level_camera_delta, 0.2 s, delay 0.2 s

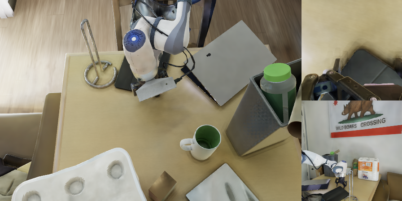R 9 963 534, 17 98 3, -93 17 -32, 88. Camera 974, 0 89 46, 100 0 0

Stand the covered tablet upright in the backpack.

R499451498494497499494
